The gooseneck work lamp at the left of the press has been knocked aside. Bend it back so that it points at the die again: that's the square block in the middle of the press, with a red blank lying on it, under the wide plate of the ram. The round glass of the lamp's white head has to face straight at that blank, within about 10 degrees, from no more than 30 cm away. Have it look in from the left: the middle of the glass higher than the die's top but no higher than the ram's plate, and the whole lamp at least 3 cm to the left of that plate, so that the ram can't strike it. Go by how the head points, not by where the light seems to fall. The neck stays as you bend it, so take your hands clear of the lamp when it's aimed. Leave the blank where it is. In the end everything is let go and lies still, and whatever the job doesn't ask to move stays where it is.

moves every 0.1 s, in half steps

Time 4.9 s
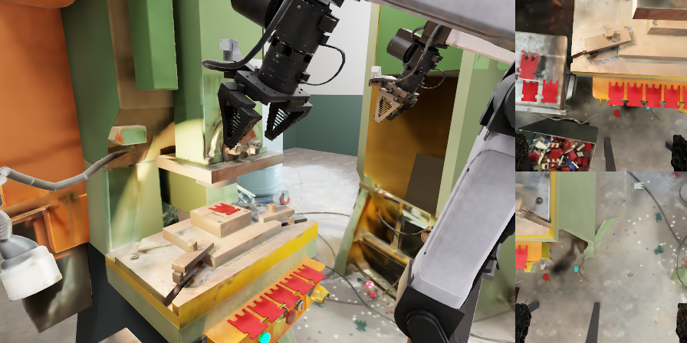C516 R590521468464588531566501575094 L496520366462587531565501576094

L480516484509502507500
L461534469516502513500
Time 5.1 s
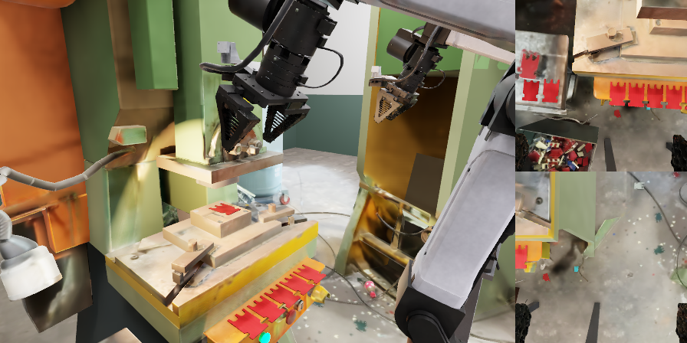C516 R590521468464588531566501575094 L494523364462587530563501578094

L448542459526506519500
L461512484527512523500
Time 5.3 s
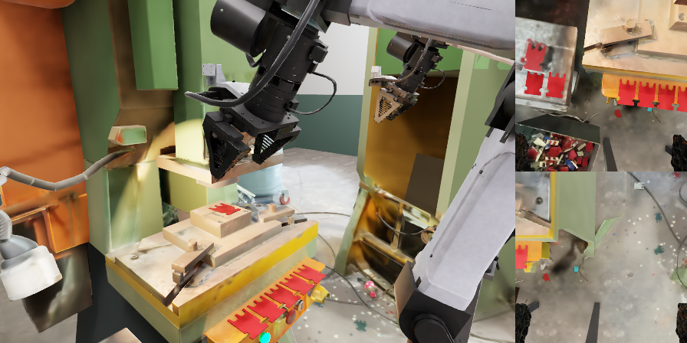C516 R590521468464588531566501575094 L491530358461587531559498580094

L455500497530518531500
L448500500534520533500
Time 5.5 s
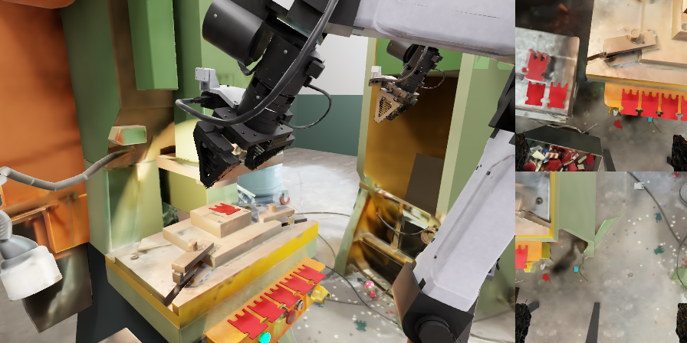C516 R590521468464588531566501575094 L489531357458584535561497580094

L440516486536518533500
L453502496529518531500
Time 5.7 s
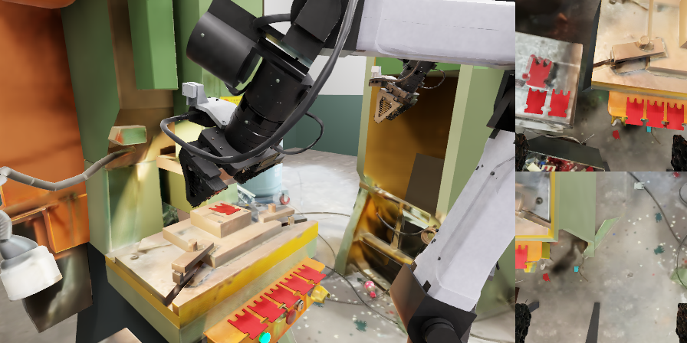C516 R590521468464588531566501575094 L483537352454579541560493580094

L449498502530522535500
L444498500531522537500
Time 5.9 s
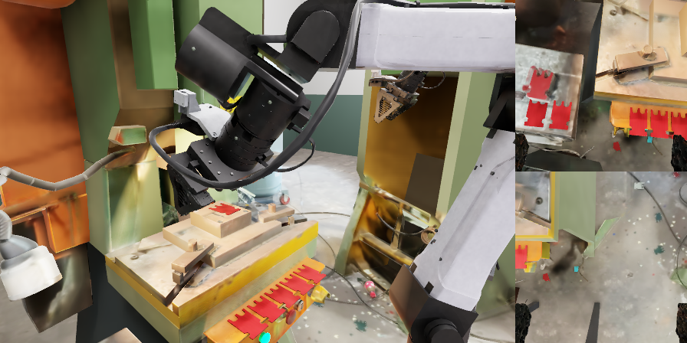C516 R590521468464588531566501575094 L480538351451574546562492578094

L434510489535518535500
L446504497529518531500
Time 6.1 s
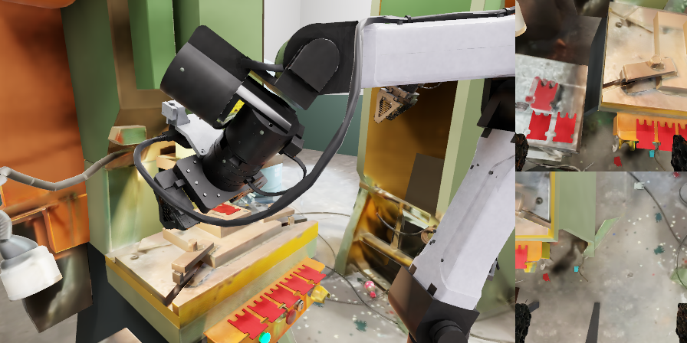C516 R590521468464588531566501575094 L476542347447568551562490578094

L442506501529520531500
L437506501529520533500
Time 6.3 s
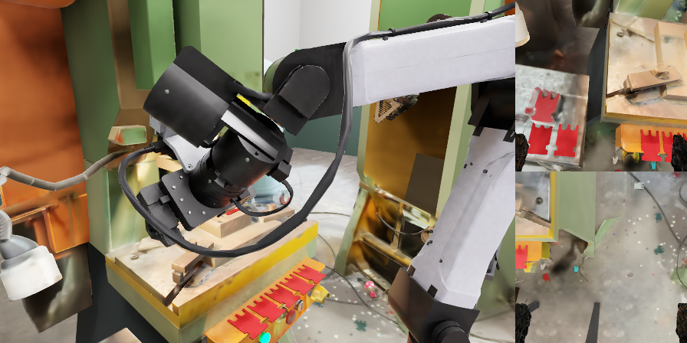C516 R590521468464588531566501575094 L471544346445563555564489576094

L427516492532518534500
L445508498525516528500
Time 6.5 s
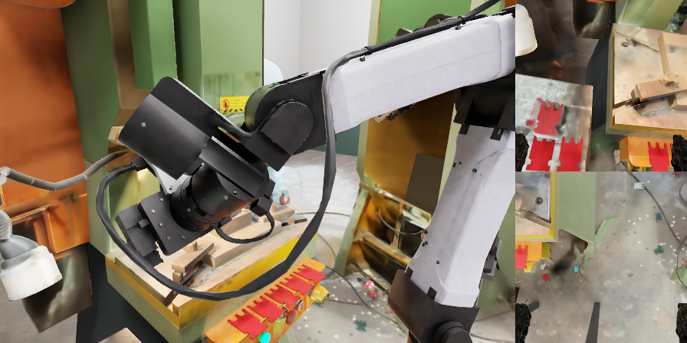C516 R590521468464588531566501575094 L466548344443557559565486575094

L443504498526516530500
L436500499528516534500
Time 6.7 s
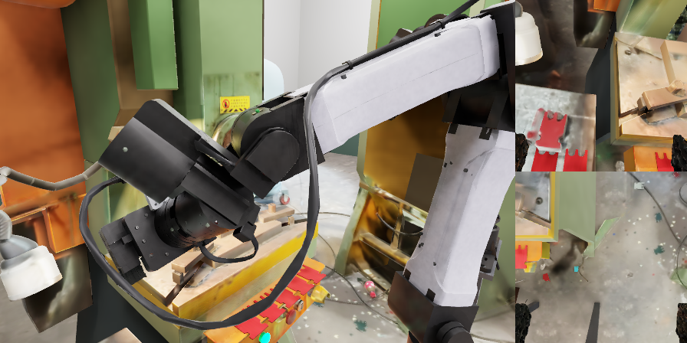C516 R590521468464588531566501575094 L463549343442553562566487574094

L428514494531514532500
L446510497526512526500
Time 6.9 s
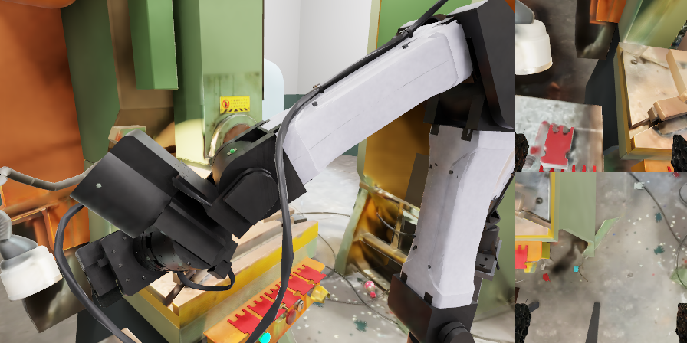C516 R590521468464588531566501575094 L456554341440545566568485572094

L445502499527512528500
L438496498527512532500
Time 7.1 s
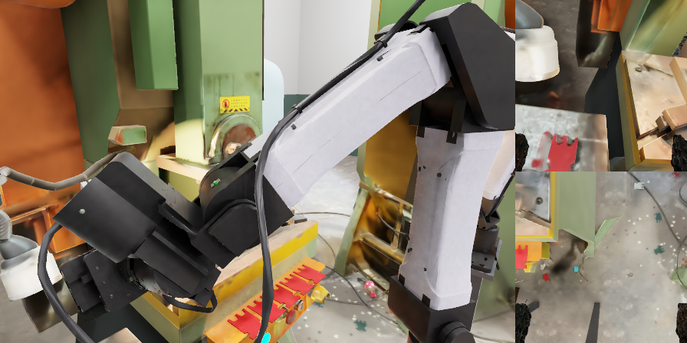C516 R590521468464588531566501575094 L452556340438539568569486571094

L430512493530512531500
L448508496525512524500
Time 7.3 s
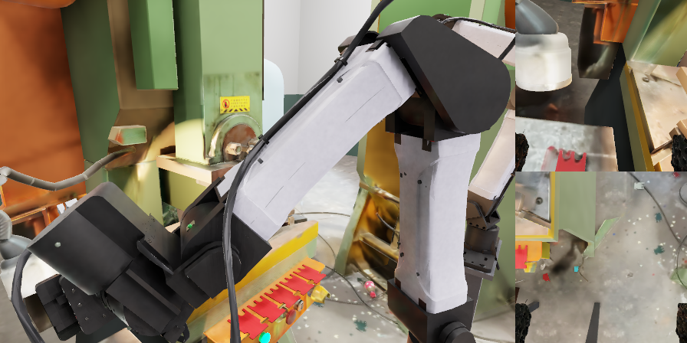C516 R590521468464588531566501575094 L446560339437532571570484570094

L448502496524512527500
L444494496525512528500
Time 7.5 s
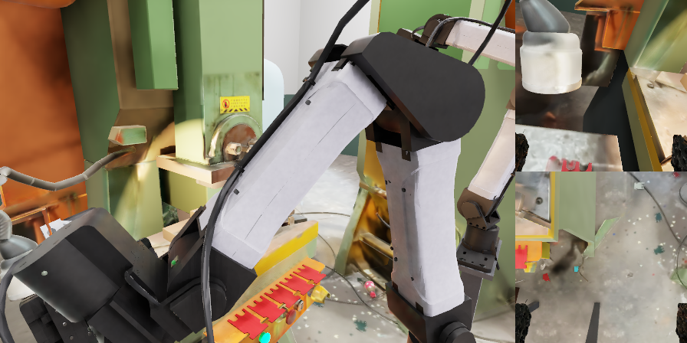C516 R590521468464588531566501575094 L442563338436526572571483568094

L434502493525512528500
L444494491522512526500
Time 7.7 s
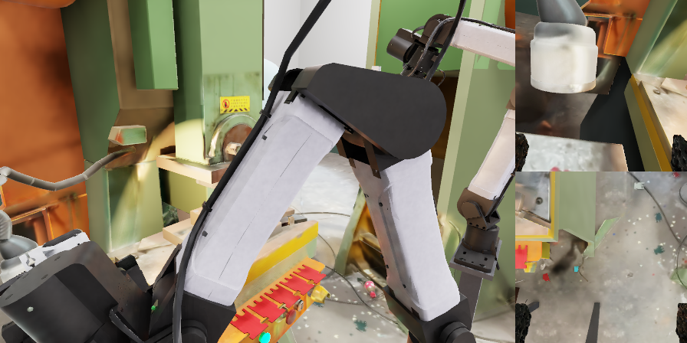C516 R590521468464588531566501575094 L437568338436520574571480567094

L449480493519512529500
L456472495516510528500
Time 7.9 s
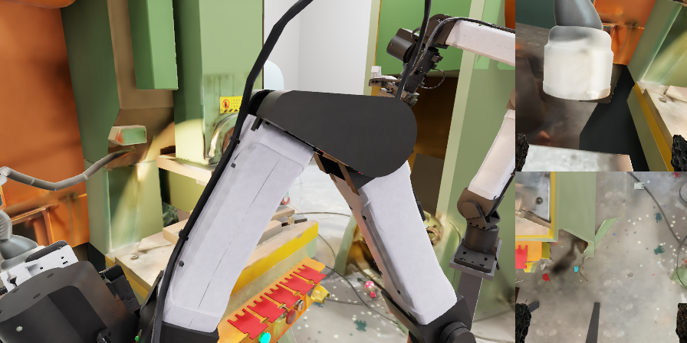C516 R590521468464588531566501575094 L432568337436514575573481566094

L462478497515510524500
L471486497512510519500
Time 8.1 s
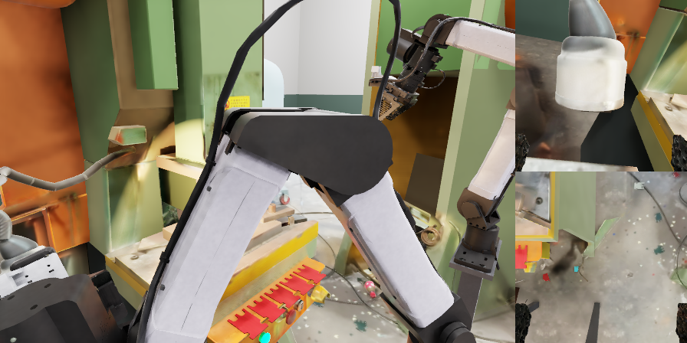C516 R590521468464588531566501575094 L429568336435510576573481565094

L478486499510510518500
L483488501508510514500
